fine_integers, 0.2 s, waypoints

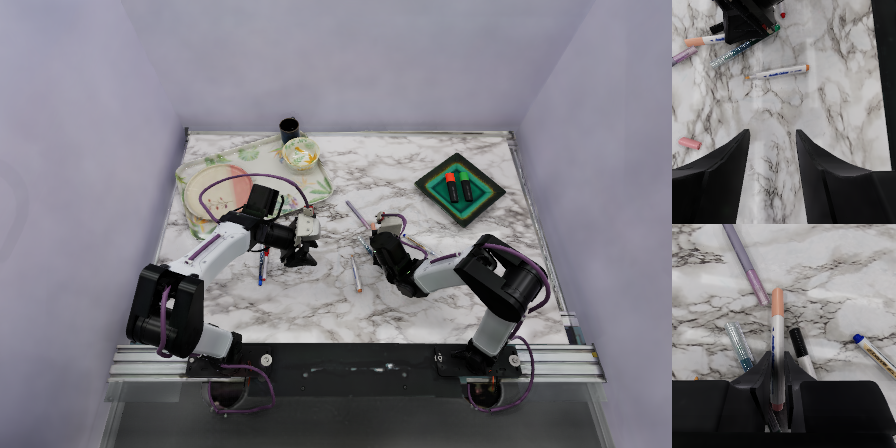R 319 -79 19, 86 13 -50, 16 -99 0, 12. L 242 99 119, -1 -86 -51, -100 0 2, 45. Camera -160 54 966, 50 -1 -87, 0 -100 1
31926,-7942,1874,-26483,-2136,-15305,1248,24232,9924,11920,15923,-15763,8909,4501

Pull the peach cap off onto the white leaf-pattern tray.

31677,-8098,2144,-26728,-2269,-15088,0,24228,9925,11919,15947,-15762,8892,4612
